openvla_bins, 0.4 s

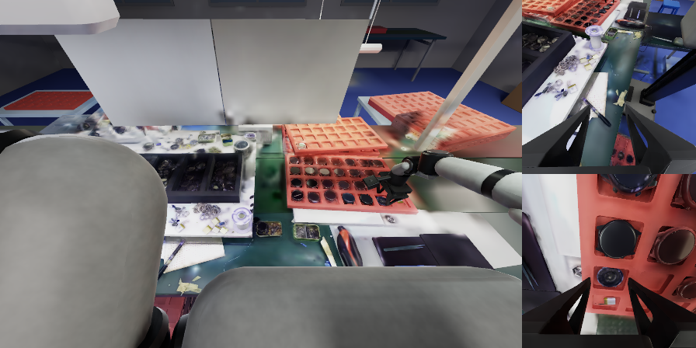R 479 90 717, 2 73 68, -6 -68 73, 58. L -304 203 449, 74 23 63, 35 67 -66, 55. Base. Camera 635, 0 -69 -72

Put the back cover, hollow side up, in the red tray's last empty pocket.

129 94 98 130 130 128 198 128 128 128 128 128 128 159 128 128 128
